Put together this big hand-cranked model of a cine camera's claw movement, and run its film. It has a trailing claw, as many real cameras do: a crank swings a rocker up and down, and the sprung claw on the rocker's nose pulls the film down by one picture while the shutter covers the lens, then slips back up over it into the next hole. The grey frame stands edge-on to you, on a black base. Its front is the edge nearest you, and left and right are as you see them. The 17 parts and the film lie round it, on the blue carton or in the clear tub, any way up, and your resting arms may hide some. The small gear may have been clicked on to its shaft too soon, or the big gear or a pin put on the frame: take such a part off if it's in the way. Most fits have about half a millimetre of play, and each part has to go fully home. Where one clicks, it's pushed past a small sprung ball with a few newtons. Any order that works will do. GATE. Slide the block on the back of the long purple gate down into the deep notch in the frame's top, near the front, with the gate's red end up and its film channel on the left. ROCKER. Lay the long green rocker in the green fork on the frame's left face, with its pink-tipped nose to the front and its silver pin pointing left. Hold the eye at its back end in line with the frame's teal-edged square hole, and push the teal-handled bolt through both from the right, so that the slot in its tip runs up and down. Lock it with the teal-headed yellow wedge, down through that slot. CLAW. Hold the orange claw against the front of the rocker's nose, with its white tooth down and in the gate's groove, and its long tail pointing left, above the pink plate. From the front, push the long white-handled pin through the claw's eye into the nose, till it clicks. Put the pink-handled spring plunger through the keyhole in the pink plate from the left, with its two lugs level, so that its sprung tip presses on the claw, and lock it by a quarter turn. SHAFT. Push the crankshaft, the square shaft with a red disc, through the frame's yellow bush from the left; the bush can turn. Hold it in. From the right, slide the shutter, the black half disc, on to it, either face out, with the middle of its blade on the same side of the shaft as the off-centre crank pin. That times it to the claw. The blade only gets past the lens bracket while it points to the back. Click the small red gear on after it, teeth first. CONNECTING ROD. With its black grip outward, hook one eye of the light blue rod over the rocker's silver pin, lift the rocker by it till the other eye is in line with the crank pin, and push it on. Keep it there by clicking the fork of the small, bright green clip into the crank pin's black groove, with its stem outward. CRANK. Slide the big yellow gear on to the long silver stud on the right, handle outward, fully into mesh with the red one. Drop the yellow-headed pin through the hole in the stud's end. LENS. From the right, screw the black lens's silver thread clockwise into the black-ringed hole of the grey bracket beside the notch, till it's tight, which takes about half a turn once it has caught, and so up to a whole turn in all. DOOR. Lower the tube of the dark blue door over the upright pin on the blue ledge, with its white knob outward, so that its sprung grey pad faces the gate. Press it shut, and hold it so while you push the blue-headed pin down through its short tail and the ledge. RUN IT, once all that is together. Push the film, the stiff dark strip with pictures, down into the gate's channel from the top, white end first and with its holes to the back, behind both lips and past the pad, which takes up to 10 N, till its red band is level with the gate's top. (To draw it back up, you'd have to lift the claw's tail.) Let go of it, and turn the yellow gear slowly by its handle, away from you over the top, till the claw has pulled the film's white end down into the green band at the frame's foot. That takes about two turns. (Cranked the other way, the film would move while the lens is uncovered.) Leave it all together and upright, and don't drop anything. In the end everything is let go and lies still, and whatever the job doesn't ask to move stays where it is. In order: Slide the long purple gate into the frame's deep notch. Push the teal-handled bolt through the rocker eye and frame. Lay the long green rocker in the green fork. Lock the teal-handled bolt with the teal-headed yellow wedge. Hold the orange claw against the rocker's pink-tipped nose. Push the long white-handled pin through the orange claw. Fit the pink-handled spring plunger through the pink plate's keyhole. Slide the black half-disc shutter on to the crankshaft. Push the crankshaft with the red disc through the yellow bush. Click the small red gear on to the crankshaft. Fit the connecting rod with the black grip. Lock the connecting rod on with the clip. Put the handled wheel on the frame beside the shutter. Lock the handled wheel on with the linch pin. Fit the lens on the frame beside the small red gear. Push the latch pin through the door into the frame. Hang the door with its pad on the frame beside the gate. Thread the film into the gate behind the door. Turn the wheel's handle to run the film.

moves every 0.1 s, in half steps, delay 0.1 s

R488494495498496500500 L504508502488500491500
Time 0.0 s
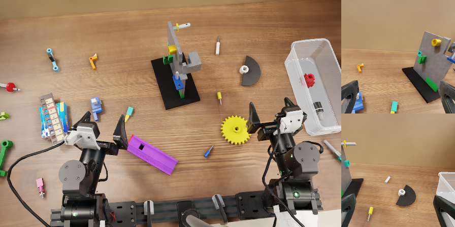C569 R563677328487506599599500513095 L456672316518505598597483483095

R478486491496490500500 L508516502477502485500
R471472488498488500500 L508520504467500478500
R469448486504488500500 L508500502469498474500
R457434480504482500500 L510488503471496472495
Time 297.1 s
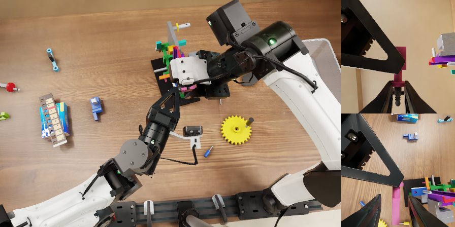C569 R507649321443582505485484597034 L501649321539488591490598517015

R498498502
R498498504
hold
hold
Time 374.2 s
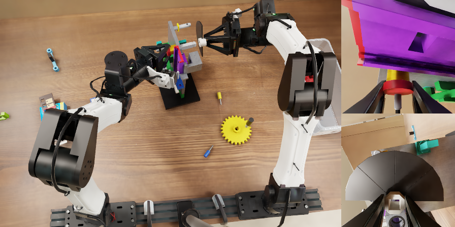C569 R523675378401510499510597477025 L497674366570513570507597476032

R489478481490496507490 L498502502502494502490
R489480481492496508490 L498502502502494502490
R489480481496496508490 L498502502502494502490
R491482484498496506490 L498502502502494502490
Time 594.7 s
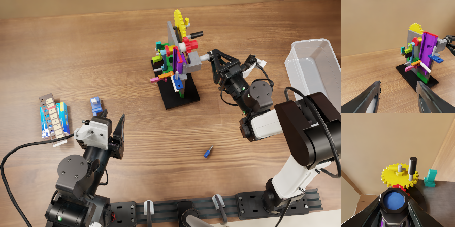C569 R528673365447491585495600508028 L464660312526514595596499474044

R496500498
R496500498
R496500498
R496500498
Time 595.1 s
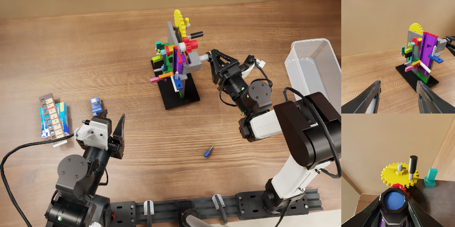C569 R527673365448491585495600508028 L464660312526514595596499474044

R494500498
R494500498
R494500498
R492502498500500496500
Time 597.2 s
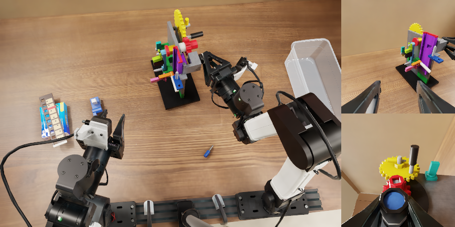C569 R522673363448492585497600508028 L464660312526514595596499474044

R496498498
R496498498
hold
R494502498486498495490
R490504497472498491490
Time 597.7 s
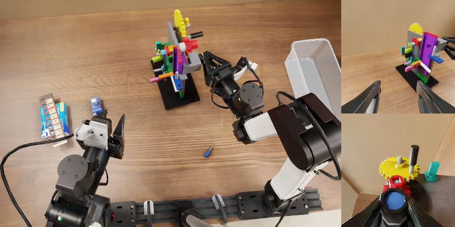C569 R522673363448494585498600505028 L464660312526514595596499474044

R490500495464496490490
R490504495462496492490
R492504498460498492490
R498506500460498494490
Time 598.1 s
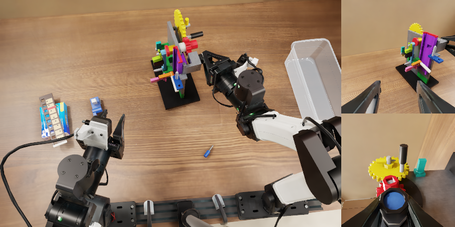C569 R522674364449519584507598482028 L464660312526514595596499474044

R498506500460498494490
R496506500458498496490
R496506500458498496490
R496508500458500496490
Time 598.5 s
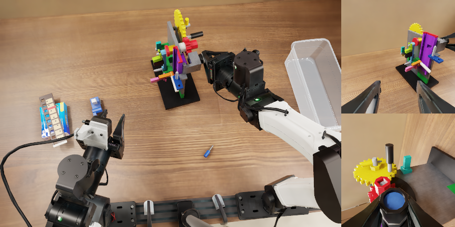C569 R522674364452543576513590458028 L464660312526514595596499474044

R496506500460498496490
R496508500458498496490
R496506500458498496490
R496506500458498498490
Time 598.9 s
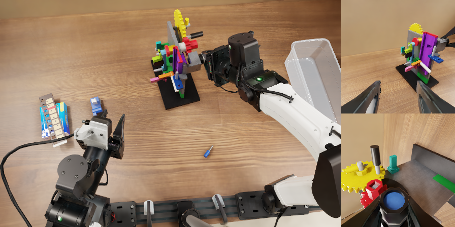C569 R522675364457564564519576437028 L464660312526514595596499474044

R496506500458498498490
R494506500458498498490
R494504500458498498490
R494504500456500498490
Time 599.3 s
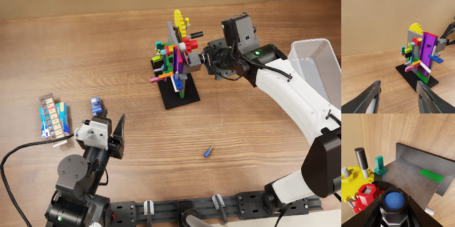C569 R522675363462580547523557421028 L464660312526514595596499474044

R494504500456500498490
R494502500458500498490
R494502500458500500490
R494502500456500500490
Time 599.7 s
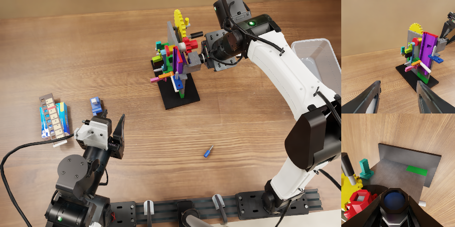C569 R522676363468591525526534409028 L464660312526514595596499474044

R494502500456500498490
R494502500456500500490
R494502502472502503490
R494502504488502507490
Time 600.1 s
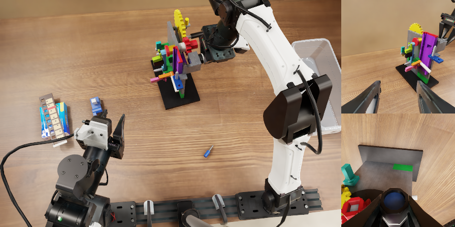C569 R522677362474597503527511404028 L464660312526514595596499474044

R494502504496502508490
R494502502496502508490
R494502502496502508490
R496502502496502508490
R496502502496502508490
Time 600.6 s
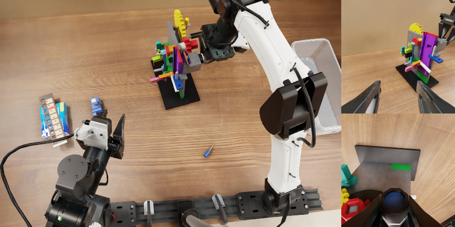C569 R522677362473596503527510404028 L464660312526514595596499474044

R496502502496502506490
R496500502
R496500502
hold
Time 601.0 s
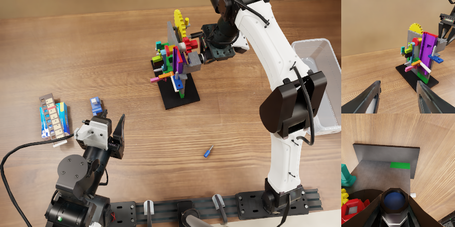C569 R522677362472596501526509404028 L464660312526514595596499474044

hold
R498500500500500502523
R498500500500502502523
R502502500500502498515
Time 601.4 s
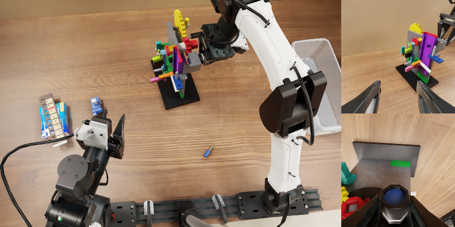C569 R520676362468595500526509404049 L464660312526514595596499474044

R510506503500502494500
R512506503502502492500
R512506505502502492500
R510506503500502494500
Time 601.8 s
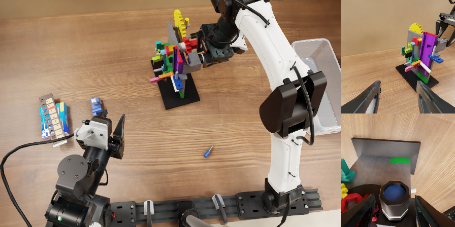C569 R520676362468595500526509404049 L464660312526514595596499474044

R508506502500502494500
R506504502
R504504500
hold
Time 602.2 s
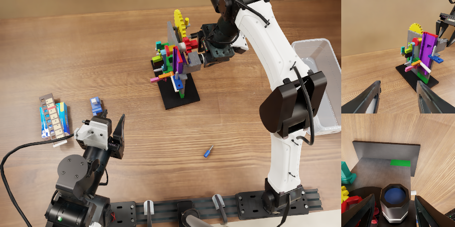C569 R521676362470595501526509404049 L464660312526514595596499474044

hold
R506494500504500500500
R512484501506502502500
R520474499516502505500
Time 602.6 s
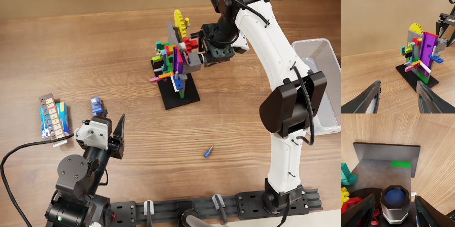C569 R521676363470596501526509404049 L464660312526514595596499474044

R524464493524502507500
R527454487536502510500
R525452483542502510500
R517468477542500510500
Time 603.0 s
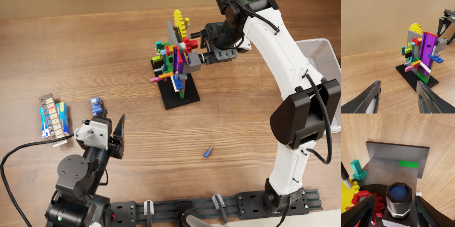C569 R523672363465592519523528407049 L464660312526514595596499474044

R511486473540498510500
R509500472538498510500
R511504473536498508500
R511502475538498508500
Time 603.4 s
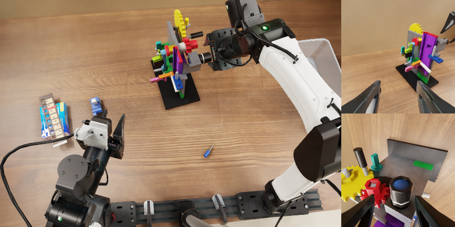C569 R524670362459581542519553417049 L464660312526514595596499474044

R511502475540498508500
R509506474540496508500
R505510476538496508500
R505514476538496506500
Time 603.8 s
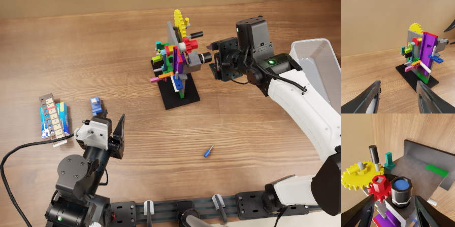C569 R525669361454564561514573433049 L464660312526514595596499474044

R503516476538496506500
R505516476540496506500
R505516478540496504500
R505520480538498504500
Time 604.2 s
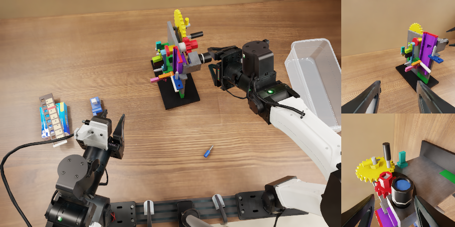C569 R525669360450543575507589454049 L464660312526514595596499474044

R503522482538498504500
R503524482536498504500
R503528484532498502500
R501540486528498499500
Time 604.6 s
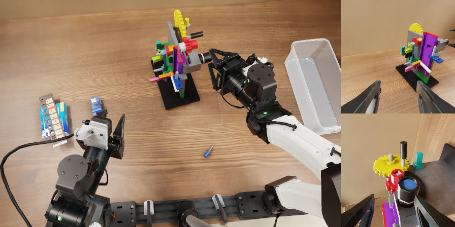C569 R525668359448517583500598480049 L464660312526514595596499474044

R501542488526498499500
R496540494526498499500
R492538502524498499500
R487536509518500497500
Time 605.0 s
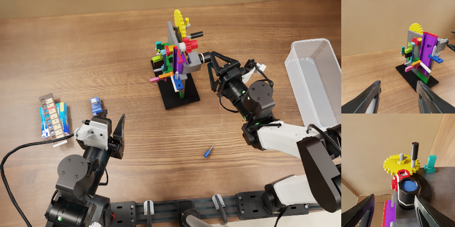C569 R526669358447496585494600501049 L464660312526514595596499474044

R483534517512500495500
R481528517510498495500
R485498517512498497500
R485490517508498496500
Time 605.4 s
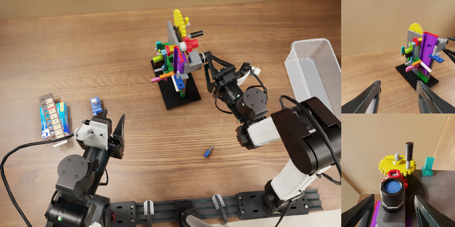C569 R524674361448492585494600505049 L464660312526514595596499474044

R485488515506498496500
R485492513506500494500
R489500509504500494500
R494502506502500494500
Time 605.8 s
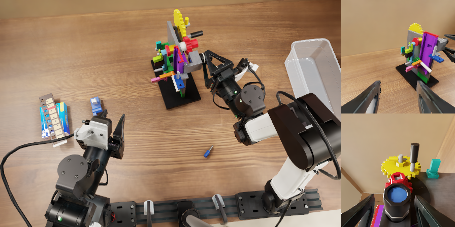C569 R522673363447490585493600507049 L464660312526514595596499474044

R496500504
R496498502
R496496502504498496500
R496494502504498496500
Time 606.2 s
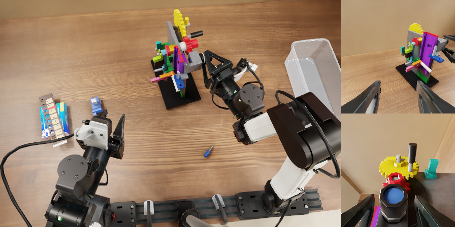C569 R522673363448491585494600506049 L464660312526514595596499474044

R496496502
hold
hold
hold
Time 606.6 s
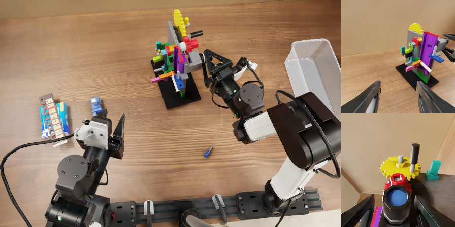C569 R522673363448491585495600508049 L464660312526514595596499474044

hold
R498502500500500500460
R500500500500500500460
R498502498500500500472
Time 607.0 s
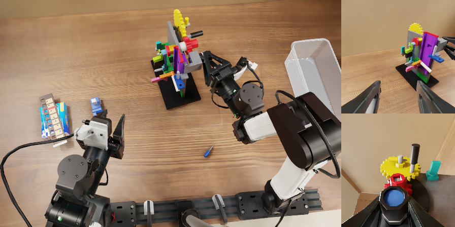C569 R522673363448491585496600508028 L464660312526514595596499474044

R498500498500500500474
R498500498500500500473
R498500498500500500473
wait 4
R496500498490500497490
R494502500480500493490
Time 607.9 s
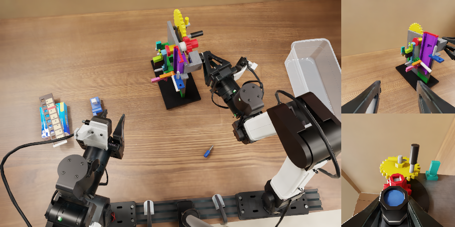C569 R522673363448492585496600507028 L464660312526514595596499474044

R494496500474498493490
R496498500474498493490
R494498500472498495490
R494502500472498495490
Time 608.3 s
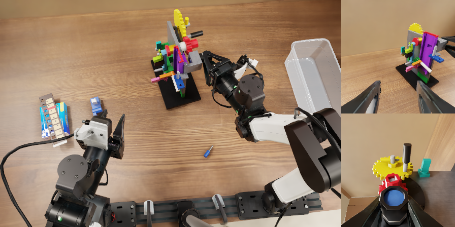C569 R522673364448509585502600490028 L464660312526514595596499474044

R498500500472500495490
R502502502470500494490
R502502502470500494490
R502504502470500494490
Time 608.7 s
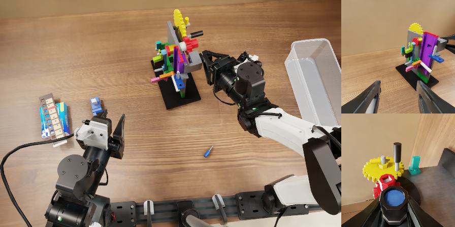C569 R522674364449527582508596473028 L464660312526514595596499474044

R502504502470500494490
R502504502470500494490
R502504502470500494490
R502504502470500496490
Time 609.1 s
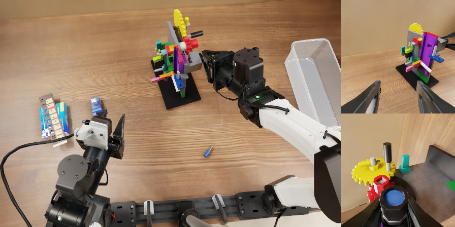C569 R522674364451544576513589457028 L464660312526514595596499474044

R502504502470502496490
R502504500470502496490
R502504502470500496490
R502504502468500496490
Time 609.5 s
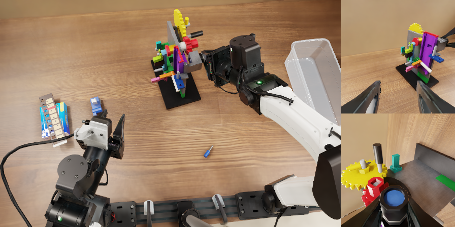C569 R522674364455559567518580442028 L464660312526514595596499474044

R500504500468500496490
R500504500468500498490
R500504500470500498490
R498504500468500498490
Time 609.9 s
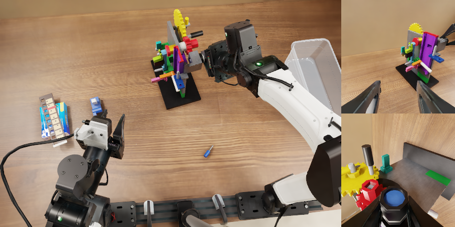C569 R521675364459572556522567429028 L464660312526514595596499474044

R498504500468500498490
R498504500468502498490
R500504498468502498490
R500504500468502498490
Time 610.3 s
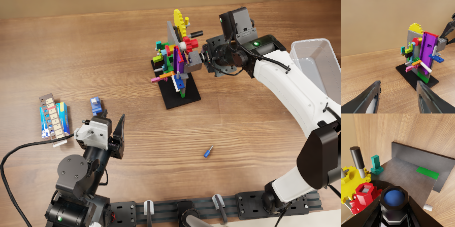C569 R521675364463583542525553419028 L464660312526514595596499474044

R500502502468502498490
R498502502468502498490
R498502502470502498490
R500502502470504498490
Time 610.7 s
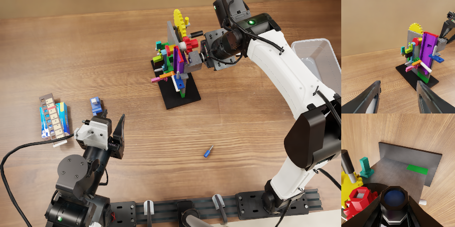C569 R521676363468591527527536411028 L464660312526514595596499474044

R500502502470504498490
R500502502468504498490
R500502502468504498490
R498500502468504498490
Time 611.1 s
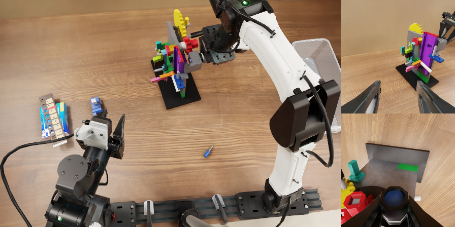C569 R521676363473596511529519406028 L464660312526514595596499474044

R498500502480504501490
R498500504490504505490
R502500502496504506490
R500500502496504506490
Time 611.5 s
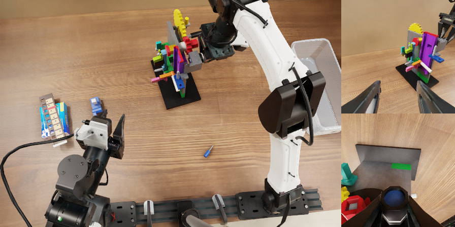C569 R521676363475597503529511405028 L464660312526514595596499474044

R500500502496504506490
R500500502496504506523
R500500502498504504523
R500500502498504504519
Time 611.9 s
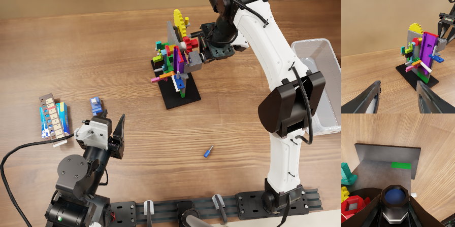C569 R521676363472596502529510405049 L464660312526514595596499474044

R506502502
R508504502
R506504504
R504504502
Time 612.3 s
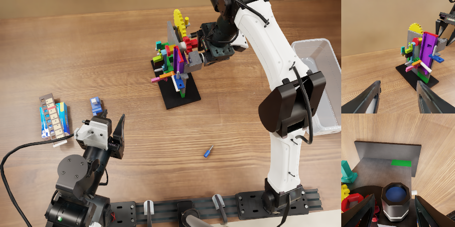C569 R521676363471596502528510404049 L464660312526514595596499474044

R504504500
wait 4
R508490500504500498500
R512480499508500500500
R516470497520500503500
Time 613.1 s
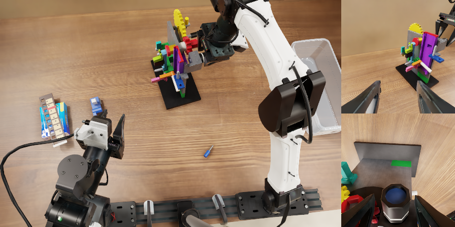C569 R521676363471596501527509404049 L464660312526514595596499474044

R518460493528500505500
R519450485538500508500
R519448481544498510500
R513466475544498510500
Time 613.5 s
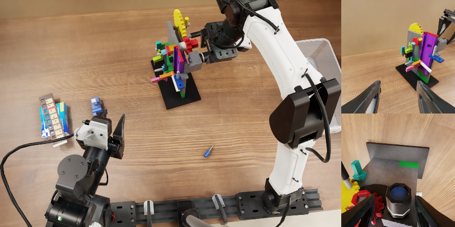C569 R523672364466592519524528407049 L464660312526514595596499474044

R508482470544496510500
R506494470542496508500
R508496470540496508500
R509496474540496508500
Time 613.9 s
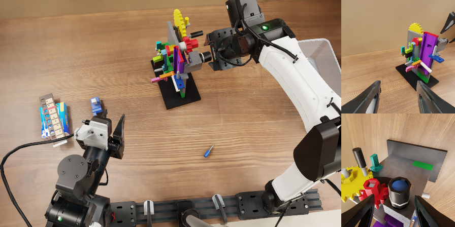C569 R524670362459581542520553418049 L464660312526514595596499474044

R507498474542496508500
R505500474542496506500
R505504474542498506500
R503506476542496506500
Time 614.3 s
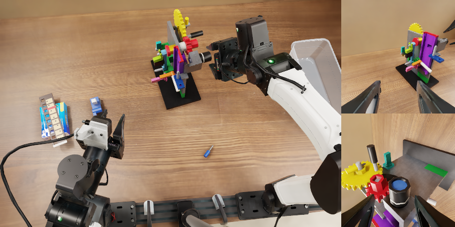C569 R525670361454565561515573434049 L464660312526514595596499474044

R501510476542496506500
R501512476540496506500
R501512474540496506500
R499512476540496504500
